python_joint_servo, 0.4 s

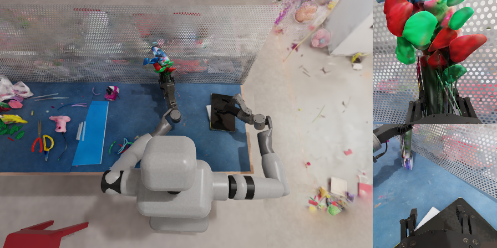R joints 3 51 -10 -94 35 15 44, 483 -217 131, 57 73 -37, 79 -61 0, 71. L joints -28 6 47 -77 -18 1 59, 621 111 181, 96 28 9, 28 -96 -4, 49. Camera -47 -30 1192, 35 0 -94, 4 -100 1
right.servo_j([0.058, 0.883, -0.171, -1.644, 0.608, 0.262, 0.767])
right.gripper.move(0.071)
left.servo_j([-0.480, 0.110, 0.825, -1.339, -0.321, 0.021, 1.033])
left.gripper.move(0.049)

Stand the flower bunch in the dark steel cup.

right.gripper.move(0.072)
left.servo_j([-0.493, 0.117, 0.839, -1.330, -0.336, 0.025, 1.037])
left.gripper.move(0.008)
